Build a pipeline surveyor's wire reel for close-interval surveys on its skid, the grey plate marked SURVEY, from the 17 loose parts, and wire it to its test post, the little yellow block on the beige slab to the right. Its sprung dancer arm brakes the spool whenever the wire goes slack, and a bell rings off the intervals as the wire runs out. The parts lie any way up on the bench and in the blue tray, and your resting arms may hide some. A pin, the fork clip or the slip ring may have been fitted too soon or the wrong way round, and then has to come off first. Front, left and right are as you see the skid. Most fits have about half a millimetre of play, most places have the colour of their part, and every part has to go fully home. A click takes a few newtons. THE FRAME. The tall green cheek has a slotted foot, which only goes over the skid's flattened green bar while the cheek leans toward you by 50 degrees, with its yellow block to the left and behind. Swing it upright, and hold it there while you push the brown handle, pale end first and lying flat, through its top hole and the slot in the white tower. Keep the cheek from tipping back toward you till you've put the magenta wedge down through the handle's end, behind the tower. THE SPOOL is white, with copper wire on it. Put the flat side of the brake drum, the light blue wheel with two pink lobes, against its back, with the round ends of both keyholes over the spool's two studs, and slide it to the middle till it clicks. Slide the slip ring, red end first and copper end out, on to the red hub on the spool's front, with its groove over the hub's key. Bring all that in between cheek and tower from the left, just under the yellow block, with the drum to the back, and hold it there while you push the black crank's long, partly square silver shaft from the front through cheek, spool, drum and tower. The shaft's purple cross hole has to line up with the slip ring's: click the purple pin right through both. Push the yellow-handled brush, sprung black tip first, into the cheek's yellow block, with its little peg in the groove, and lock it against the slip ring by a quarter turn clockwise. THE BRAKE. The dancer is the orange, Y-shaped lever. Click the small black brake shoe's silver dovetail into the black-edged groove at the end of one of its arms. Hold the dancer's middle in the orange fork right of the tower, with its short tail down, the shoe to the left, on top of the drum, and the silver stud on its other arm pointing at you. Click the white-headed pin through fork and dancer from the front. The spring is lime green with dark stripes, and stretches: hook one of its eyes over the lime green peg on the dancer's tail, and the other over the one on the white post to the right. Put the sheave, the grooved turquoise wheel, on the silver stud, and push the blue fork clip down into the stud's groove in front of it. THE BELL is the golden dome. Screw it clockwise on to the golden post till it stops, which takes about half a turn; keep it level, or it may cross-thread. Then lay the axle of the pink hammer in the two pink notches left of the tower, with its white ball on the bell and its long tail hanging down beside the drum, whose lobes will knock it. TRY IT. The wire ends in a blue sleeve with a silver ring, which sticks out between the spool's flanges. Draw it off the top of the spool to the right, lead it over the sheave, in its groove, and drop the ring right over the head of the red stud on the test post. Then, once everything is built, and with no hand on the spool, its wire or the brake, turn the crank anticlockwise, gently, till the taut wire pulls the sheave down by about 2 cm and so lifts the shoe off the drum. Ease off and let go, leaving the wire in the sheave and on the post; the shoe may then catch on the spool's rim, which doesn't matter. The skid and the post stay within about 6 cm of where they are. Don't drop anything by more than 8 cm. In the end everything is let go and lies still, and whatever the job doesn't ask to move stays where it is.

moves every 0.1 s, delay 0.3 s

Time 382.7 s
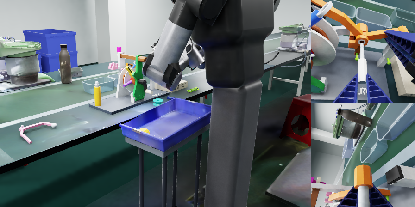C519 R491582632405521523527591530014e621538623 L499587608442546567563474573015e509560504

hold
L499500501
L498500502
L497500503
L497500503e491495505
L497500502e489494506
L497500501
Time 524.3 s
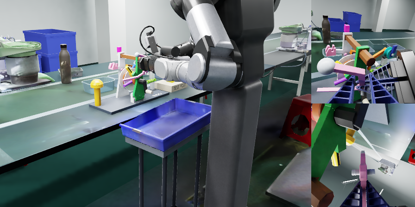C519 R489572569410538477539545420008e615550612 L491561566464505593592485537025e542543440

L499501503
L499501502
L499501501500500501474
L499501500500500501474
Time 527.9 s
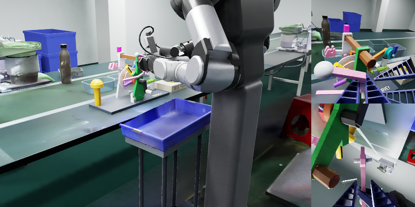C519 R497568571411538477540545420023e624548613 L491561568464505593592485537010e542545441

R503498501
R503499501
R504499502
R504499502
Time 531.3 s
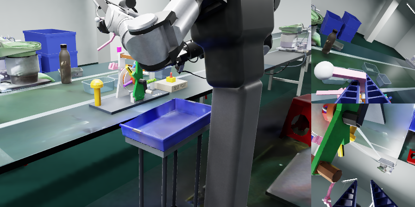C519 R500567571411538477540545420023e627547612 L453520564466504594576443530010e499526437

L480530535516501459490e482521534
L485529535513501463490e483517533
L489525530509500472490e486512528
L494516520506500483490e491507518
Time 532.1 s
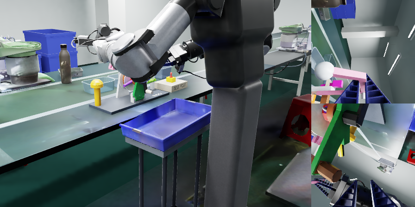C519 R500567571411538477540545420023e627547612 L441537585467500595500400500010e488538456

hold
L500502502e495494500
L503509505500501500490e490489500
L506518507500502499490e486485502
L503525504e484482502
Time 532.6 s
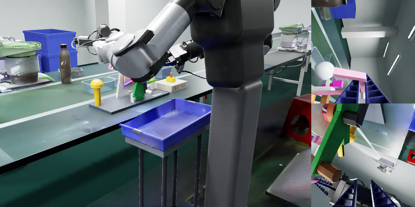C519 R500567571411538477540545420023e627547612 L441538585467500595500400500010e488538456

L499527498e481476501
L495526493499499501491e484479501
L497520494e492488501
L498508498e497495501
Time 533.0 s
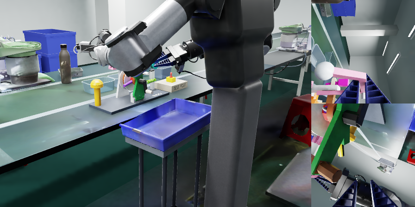C519 R500567571411538477540545420023e627547612 L442545586469499595499400498010e483532457

L499502500
hold
hold
hold
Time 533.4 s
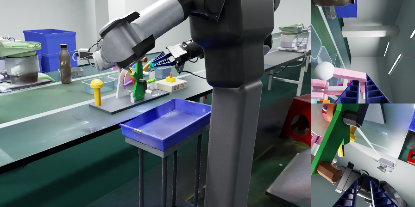C519 R500567571411538477540545420023e627547612 L441550585468499595500400499010e480528457

L500505499
L500510499
L500514500
L500513501
L500508500
L500507500
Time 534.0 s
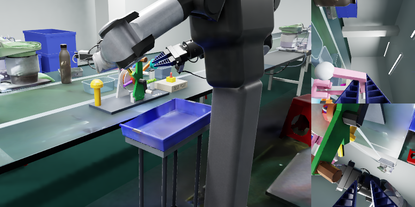C519 R500567571411538477540545420023e627547612 L441553585468499595500400499010e479529458

L500508500
L500509500
L500508500
L500507501499499500490
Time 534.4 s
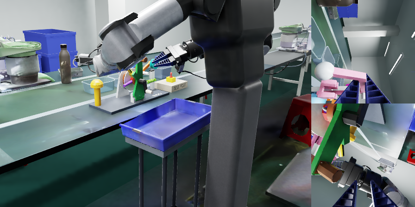C519 R500567571411538477540545420023e627547612 L441556585468499595500400499010e479529459

L500507500
L500505500
L500505500
L501505500
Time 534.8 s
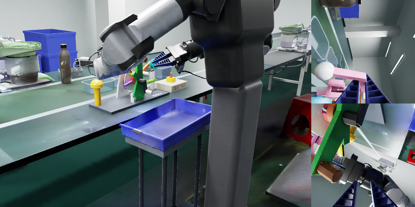C519 R500567571411538477540545420023e627547612 L441559585468500595500400500010e480531460

L500505500
L500504500
L500504500
L501504501
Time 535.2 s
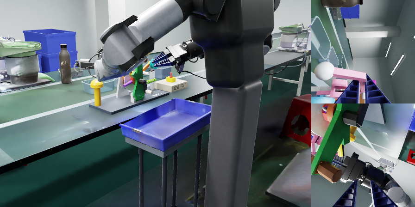C519 R500567571411538477540545420023e627547612 L441562585467500595500400500010e480532460

L501503501
L500502500
L500503500
L500504500
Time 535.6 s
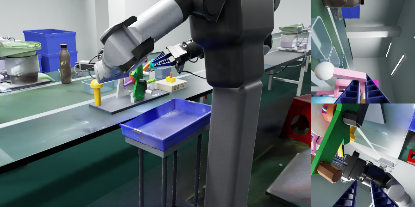C519 R500567571411538477540545420023e627547612 L441563585467500595500400500010e480532461

L501503500
L500503500
L500504501
L500504501
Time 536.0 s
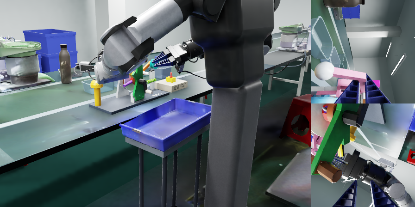C519 R500567571411538477540545420023e627547612 L441564585467500595500400500010e480532461

L501503500
hold
hold
hold
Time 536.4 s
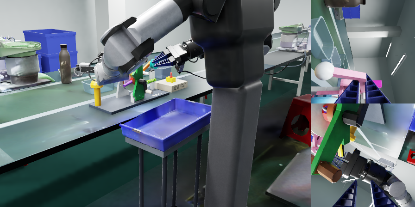C519 R500567571411538477540545420023e627547612 L441565585467500595500400500010e480533462

hold
L500502500
L500503500501501501490
L500503500
L500504500
L500503501
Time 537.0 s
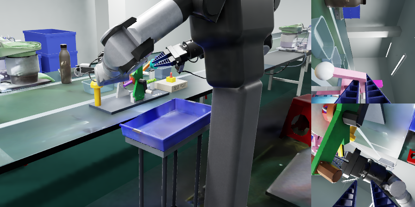C519 R500567571411538477540545420023e627547612 L441566585468500595500400500010e480533462

L500502501
L500502500
L500503500
L500504500
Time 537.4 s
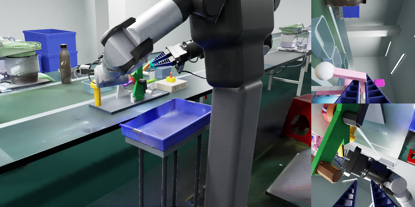C519 R500567571411538477540545420023e627547612 L441567585468499595501400500010e480533463

L500505500
L500503500
hold
hold
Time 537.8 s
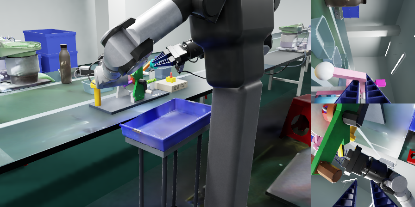C519 R500567571411538477540545420023e627547612 L441568585468499595501400499010e480534464

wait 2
L500501500
L500503500
L500504500
L500504500
L500503500
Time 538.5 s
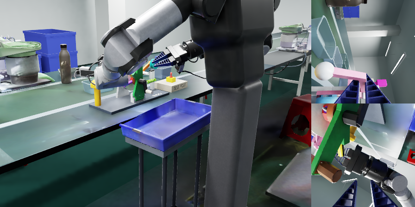C519 R500567571411538477540545420023e627547612 L441569585468499595501400499010e480534464

L500503500
L500504500
L500505500
L500505500
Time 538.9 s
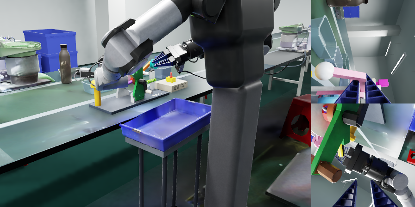C519 R500567571411538477540545420023e627547612 L441570585468499595501400499010e480535465

L500503500
hold
hold
hold
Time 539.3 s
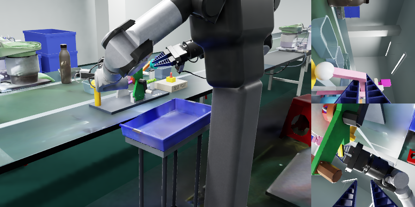C519 R500567571411538477540545420023e627547612 L441572585468499595501400499010e480535465

hold
L500500500500500500514
L500500500500500500510
L500500500500500500507
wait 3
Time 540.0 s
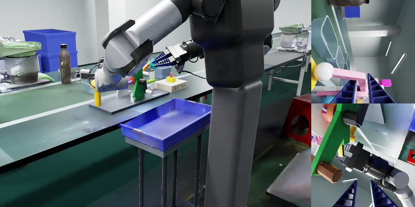C519 R500567571411538477540545420023e627547612 L441572585468499595501400499019e480535465

L501500498
L502500496
L502500494
L501499494
L500499495
L500499496
L500499496
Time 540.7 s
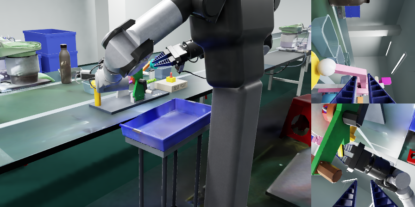C519 R500567571411538477540545420023e627547612 L442572583469499595501400500019e480535464

L500499496
L500499497
L501499497
L500498496
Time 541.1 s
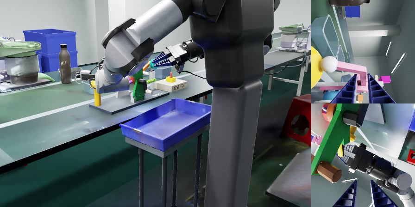C519 R500567571411538477540545420023e627547612 L442572582469499595501400500019e481534463

L500499496
L500499496
L501499496
L500499496
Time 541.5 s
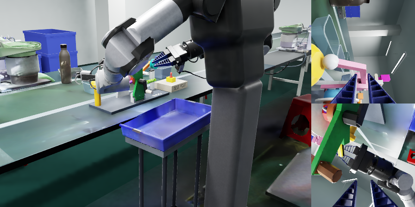C519 R500567571411538477540545420023e627547612 L443572581469499595501400500019e481534462

L500499497
L499499498
hold
hold
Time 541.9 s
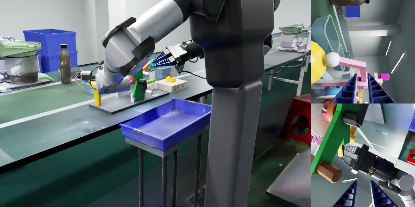C519 R500567571411538477540545420023e627547612 L443572579469499595501400500019e481534461

hold
L500498498500500501500e501500498
L502497493500500505500e504500493
L505496485499500510500e509500487
L507495477498500514500e513500480
L509492470498500518500e517498474
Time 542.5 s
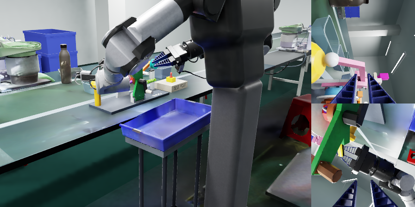C519 R500567571411538477540545420023e627547612 L443572578469499595503400499019e482533460

L511491464496501521500e521495470
L513491460494501525500e524492467
L515490458493501528500e526488466
L519491457491503530500e528483467
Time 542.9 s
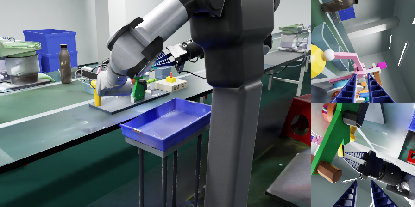C519 R500567571411538477540545420023e627547612 L447569568471494595526403502019e487533451

L522492456488504532500e528478467
L524495457487505533500e528474470
L527497460486508532500e526472474
L528501463485509530500e524471478
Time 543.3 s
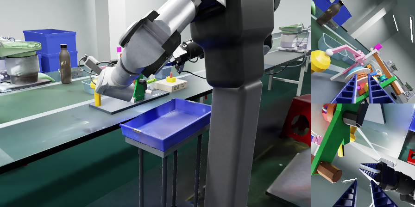C519 R500567571411538477540545420023e627547612 L455566551477495597565425511019e498527438

L527503466485510528500e522470482
L526505469485511525500e518471486
L523505473486511522500e515473489
L519505478489510517500e511478493
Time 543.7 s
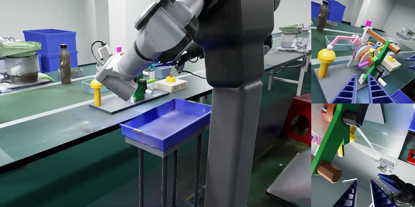C519 R500567571411538477540545420023e627547612 L468566533491510599595470512019e509515427

L514504484492508512500e507484495
L508503490495505507500e504490498
L503500497498502503500e502496499
L501500500
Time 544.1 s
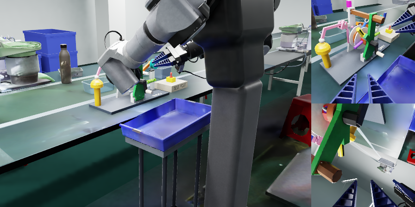C519 R500567571411538477540545420023e627547612 L476568525500524597600495502019e514506424

hold
hold
hold
L499501501500499500500e501502500
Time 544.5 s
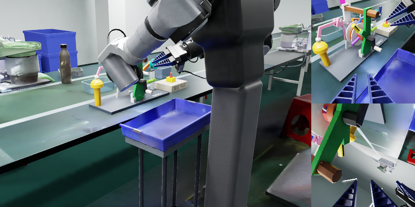C519 R500567571411538477540545420023e627547612 L477568523502527596600500498019e515504423

L495503504501496499500e502506500
L491506509501492497500e503511501
L488509513502489495500e504516502
L486512517502487493500e504521503
L485515521502485490500e504525505
L487517525503484489500e504529507
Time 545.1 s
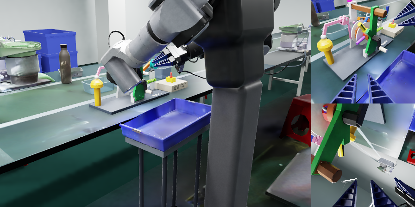C519 R500567571411538477540545420023e627547612 L473571526492526596600496509019e516509424

L491519527503484487500e503531510
L496522530503484484500e503533512
L502522534502485483500e501535515
L510523537502487482500e500535518
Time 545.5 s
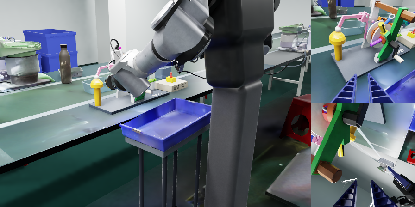C519 R500567571411538477540545420023e627547612 L467579535474527593593480532019e518520427

L517521540501490481500e499534521
L525520541500492480500e497532523
L532517542500495481500e497530524
L537514540499496482500e497528525
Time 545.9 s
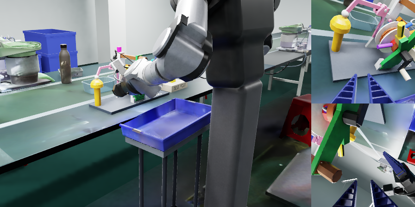C519 R500567571411538477540545420023e627547612 L469588547463533587578459548019e519532432

L539511536498498484500e497524524
L540506533498501486500e497521523
L537504527498502488500e497517521
L532502522498502491500e497513517
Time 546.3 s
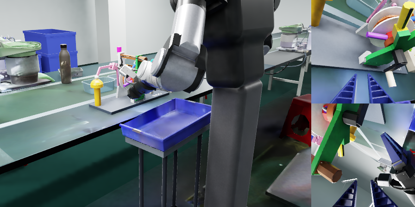C519 R500567571411538477540545420023e627547612 L484596565468546583558440556019e517545443

L525502515498501493500e498509513
L515500509499501496500e499505508
L506499504e499502503
L502500501
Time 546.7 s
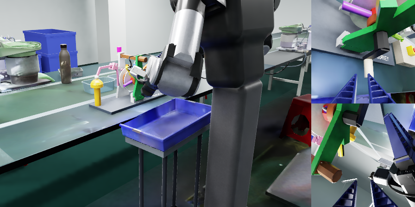C519 R500567571411538477540545420023e627547612 L496598573476553582549434557019e517551450

hold
hold
hold
L501500500500500499515
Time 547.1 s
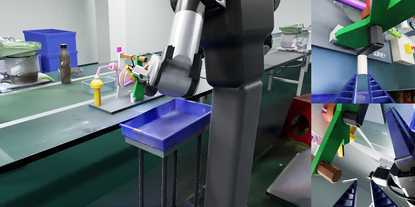C519 R500567571411538477540545420023e627547612 L498598574477553582549434557019e516552451

L501500500500500499515
L500500501500500500508
hold
hold
hold
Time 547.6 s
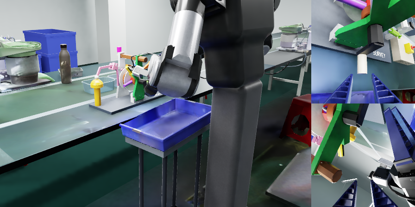C519 R500567571411538477540545420023e627547612 L498598574477553582549434557033e516552451

L499502502
L498504505501501499500
L498504506
L498504504
L499503504
L499503505
